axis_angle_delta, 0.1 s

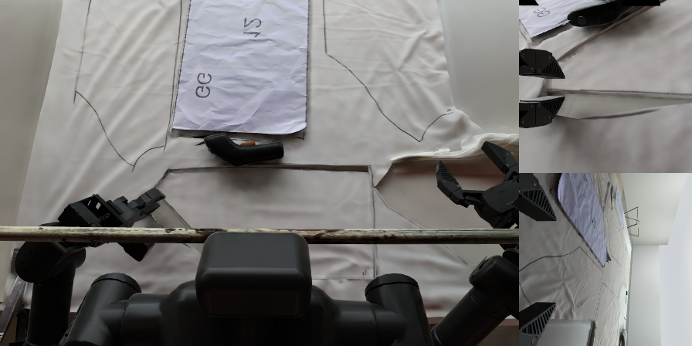R 376 -443 217, 89 38 -25, 40 -92 2, 108. L 301 251 37, 51 -35 -78, -57 55 -61, 27. Camera 16 -15 1096, 32 0 -95, 1 -100 0

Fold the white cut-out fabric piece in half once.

left position: 1.1 -0.4 -0.2; rotation: 0.76 0.64 -0.08 5.6; gripper: 2.6
